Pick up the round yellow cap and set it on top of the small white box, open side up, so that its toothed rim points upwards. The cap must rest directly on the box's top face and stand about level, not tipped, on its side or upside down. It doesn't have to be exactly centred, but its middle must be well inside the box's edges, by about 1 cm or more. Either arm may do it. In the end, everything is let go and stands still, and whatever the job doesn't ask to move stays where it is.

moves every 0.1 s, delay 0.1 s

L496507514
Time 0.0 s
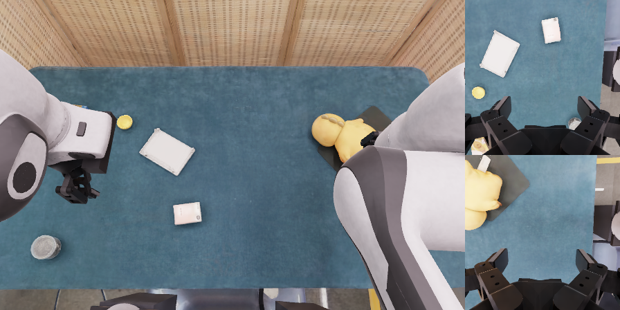C569 R562637285502600499493499400085e553553168 L435638294501600500496500400085e428552178

L491514528
L485525547
L482529555
L482531556
L483532554
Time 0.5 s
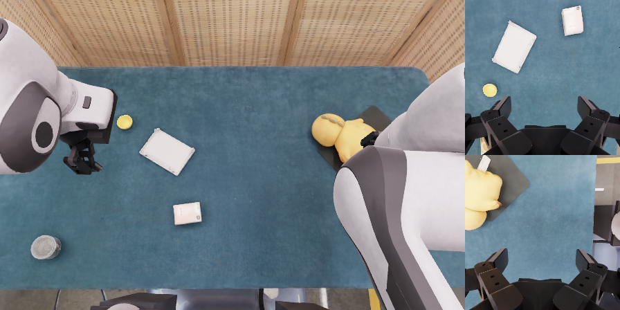C569 R562637285502600499493499400085e553553168 L429651316501600500496500400085e429546203

L484533552
L484536552
L485540549
L486541548
L487544545
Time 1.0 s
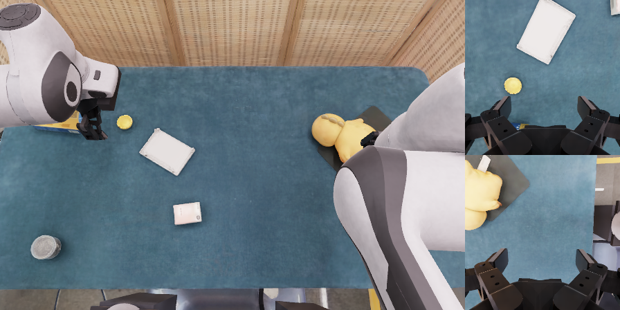C569 R562637285502600499493499400085e553553168 L421671341501600500496500400085e429550238

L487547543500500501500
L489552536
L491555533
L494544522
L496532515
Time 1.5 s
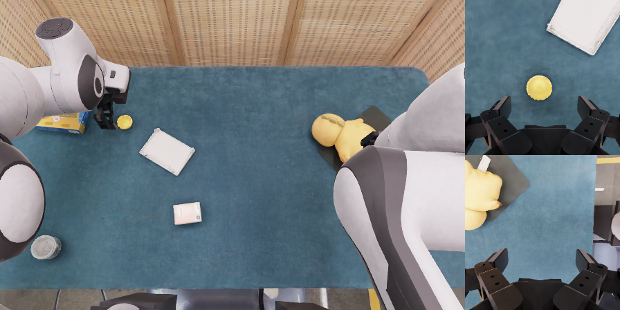C569 R562637285502600499493499400085e553553168 L415697358499600500496500400085e429562262

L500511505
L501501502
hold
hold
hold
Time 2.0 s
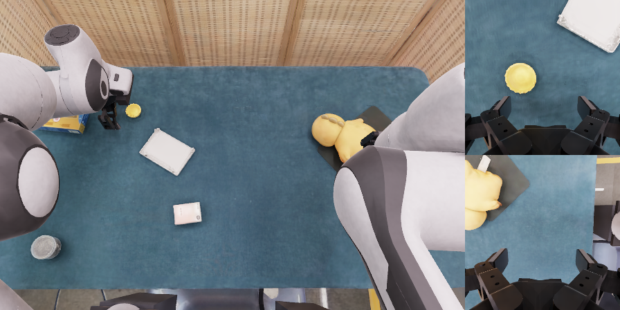C569 R562637285502600499493499400085e553553168 L415700359500600500496500400085e429566267

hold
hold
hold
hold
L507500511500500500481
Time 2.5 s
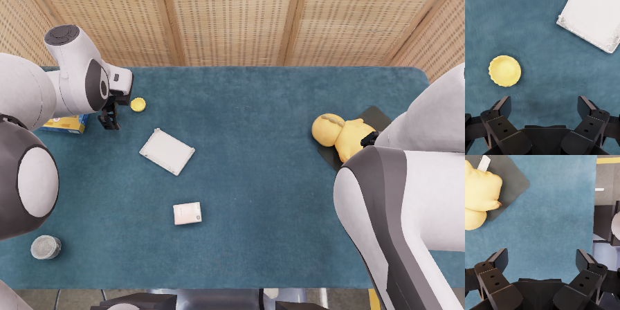C569 R562637285502600499493499400085e553553168 L415700359500600500496500400085e429567268

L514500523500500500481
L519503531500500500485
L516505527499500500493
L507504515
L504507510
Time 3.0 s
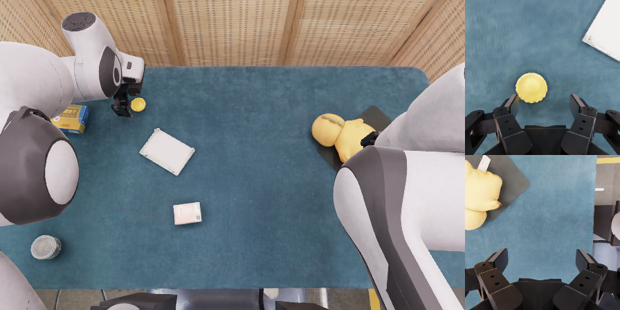C569 R562637285502600499493499400085e553553168 L422701370501600500495500400066e431572273

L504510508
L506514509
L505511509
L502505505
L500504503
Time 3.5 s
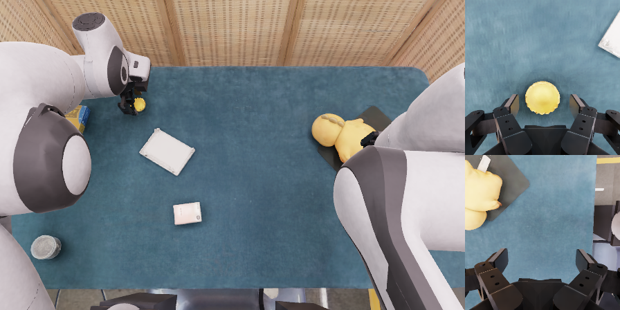C569 R562637285502600499493499400085e553553168 L424706374501600499495499400066e431577277

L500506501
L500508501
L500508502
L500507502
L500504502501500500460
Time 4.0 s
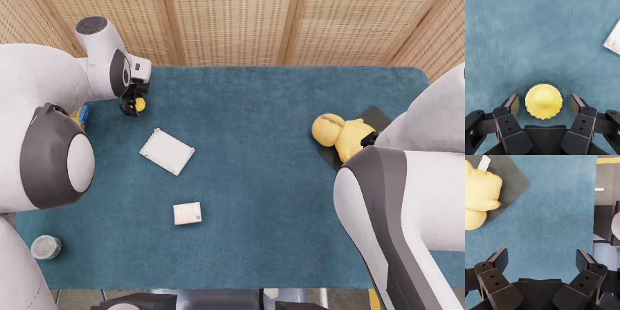C569 R562637285502600499493499400085e553553168 L424709374500600499495499400066e431578278

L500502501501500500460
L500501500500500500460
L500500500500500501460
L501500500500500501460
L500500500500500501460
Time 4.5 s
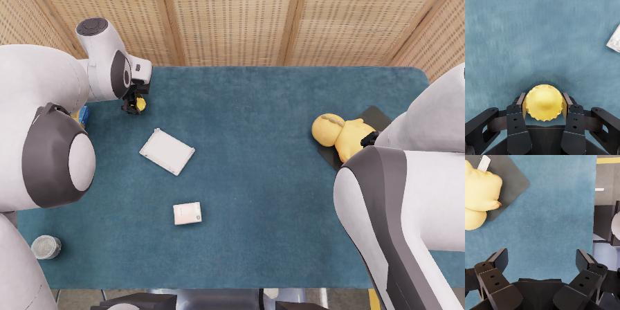C569 R562637285502600499493499400085e553553168 L425710374500600500495500400043e431579278

L499501500500500500460
L498500500500500500460
hold
hold
L503485496
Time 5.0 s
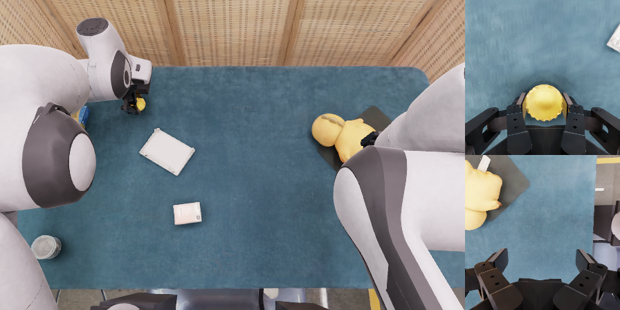C569 R562637285502600499493499400085e553553168 L424710374500600500495500400043e431578277

L505469492
L513454475
L518452461
L525465447
L526473445
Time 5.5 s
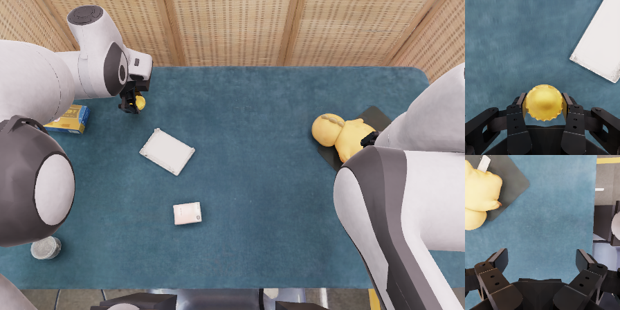C569 R562637285502600499493499400085e553553168 L431692363501600499495500400043e433565265

L527483443
L527487442
L529492441
L529495441
L529499442
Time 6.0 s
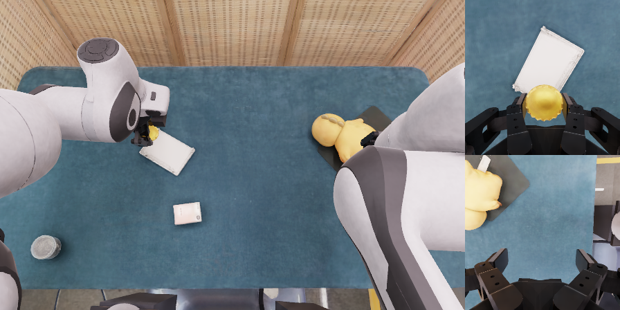C569 R562637285502600499493499400085e553553168 L445685333500600499495499400043e435551242

L529502441
L529506442
L529508442
L528512444
L529515444
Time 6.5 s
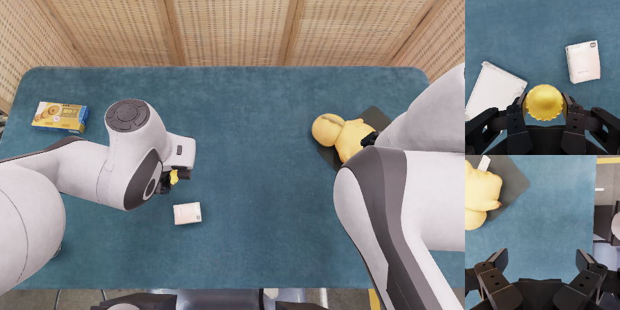C569 R562637285502600499493499400085e553553168 L460688303500600499495499400043e435546224

L522515458
L515513471
L505506490
L502502497
hold
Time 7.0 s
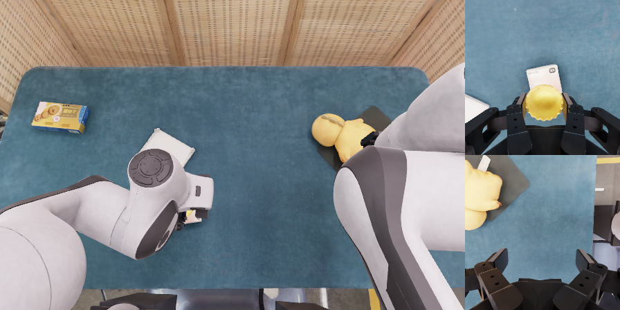C569 R562637285502600499493499400085e553553168 L468693287500600500495500400043e436545219

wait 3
L500508500
L500515499
L500518499
L500514499
L499508500
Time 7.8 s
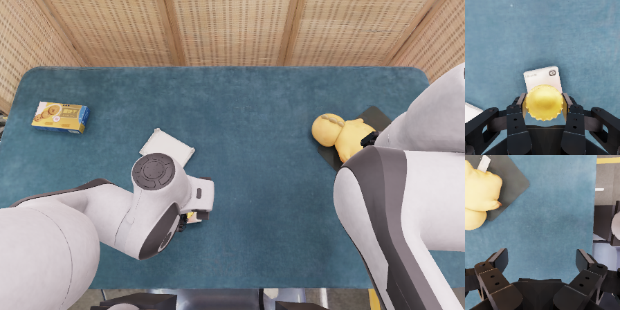C569 R562637285502600499493499400085e553553168 L469699286500600500495500400043e438546225

L499507500
L499507500
L500508500
L500508500
L500506500
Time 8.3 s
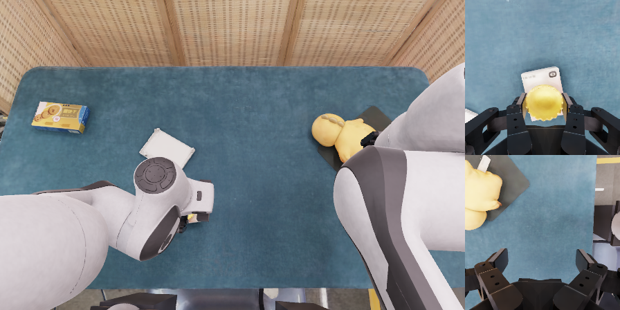C569 R562637285502600499493499400085e553553168 L468703286500600500495500400043e440547229

L500503500
hold
hold
hold
L500500501500500500540
L500500500500500500540
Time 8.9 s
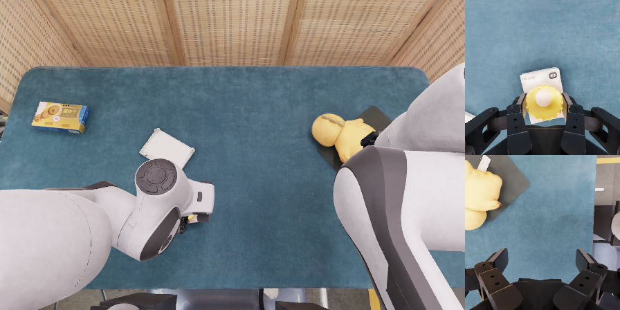C569 R562637285502600499493499400085e553553168 L468704286500600500495500400043e440547231

L500499500500500500540
L500498500500500500534
L500489500500500500526
L500480500500500500518
L500464499500500500509
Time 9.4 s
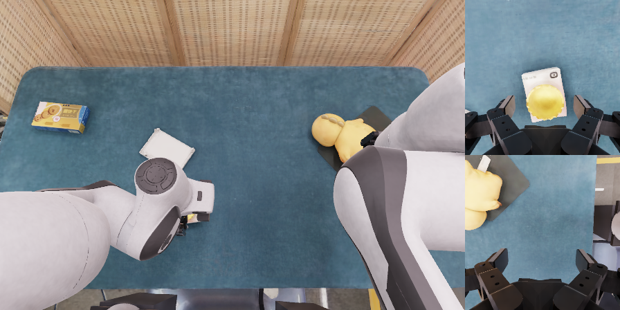C569 R562637285502600499493499400085e553553168 L468700287500600500495500400084e438547225

L500455498
L500457497
L500465497
L500484498
L501495499
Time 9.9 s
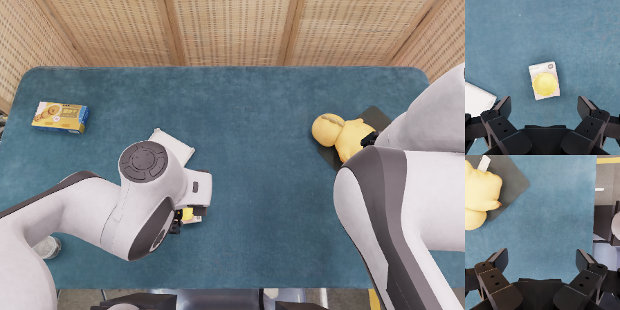C569 R562637285502600499493499400085e553553168 L468682287500600501496501400085e432545206

L501501499
hold
hold
hold
hold
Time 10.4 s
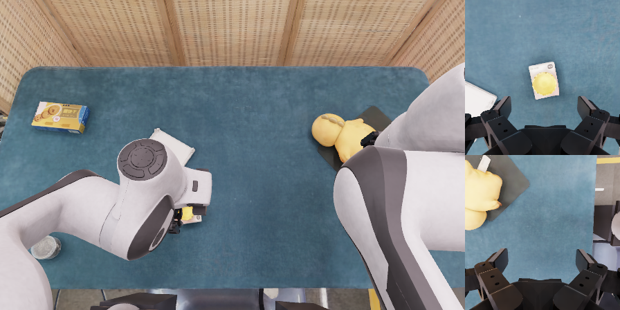C569 R562637285502600499493499400085e553553168 L468682286500600500496500400085e431545205

hold
hold
hold
hold
hold
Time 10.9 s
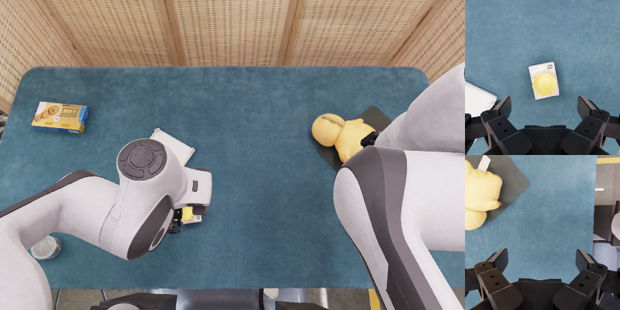C569 R562637285502600499493499400085e553553168 L468682286500600500495500400085e431545205

hold
hold
hold
hold
hold
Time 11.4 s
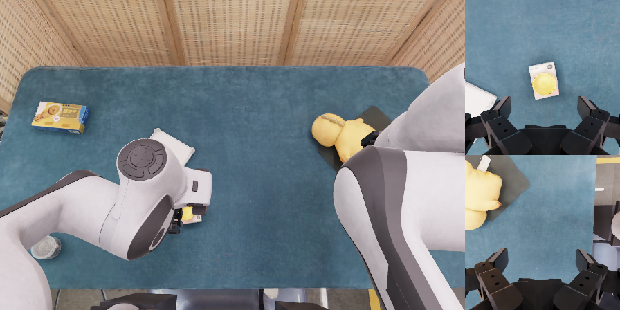C569 R562637285502600499493499400085e553553168 L468682286500600500496500400085e431545205

hold
hold
hold
hold
hold
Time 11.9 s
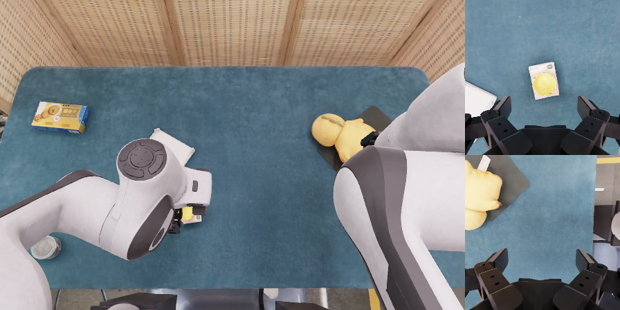C569 R562637285502600499493499400085e553553168 L468682286500600500495500400085e431545205

done
